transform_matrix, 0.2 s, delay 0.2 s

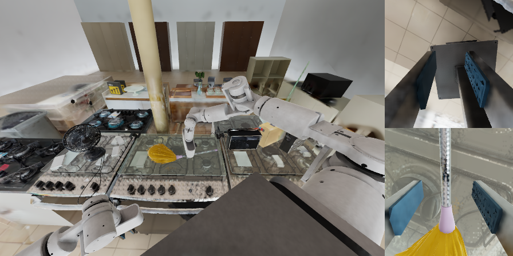R 586 -329 103, 26 -7 -96, -92 30 -27, 54. L 343 106 88, 8 1 -100, -9 -100 -2, 30. Base. Head -33 37. Camera 45 -31 771, 68 -43 -59, -54 -84 0
right matrix: -0.305 -0.917 0.256 0.586 -0.952 0.297 -0.070 -0.329 -0.012 -0.266 -0.964 0.103; gripper: 0.054
left matrix: 0.993 -0.090 0.082 0.343 -0.091 -0.996 0.009 0.106 0.080 -0.016 -0.997 0.088; gripper: 0.030
base: 0.000 0.000 0.000
head: -0.577 0.646

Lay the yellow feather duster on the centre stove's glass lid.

right matrix: -0.304 -0.917 0.257 0.580 -0.953 0.296 -0.070 -0.327 -0.012 -0.266 -0.964 0.127; gripper: 0.080
left matrix: 0.993 -0.089 0.081 0.343 -0.090 -0.996 0.009 0.106 0.080 -0.016 -0.997 0.088
head: -0.576 0.647
